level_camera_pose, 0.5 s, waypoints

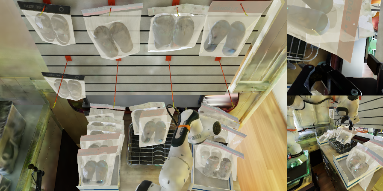R 219 1176 701, -44 68 59, -15 -70 70, 68. Camera 1504, 0 80 59, 100 0 0
R555794425456568559485430570068

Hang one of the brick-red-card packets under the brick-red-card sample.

R555802428457562566496426567068
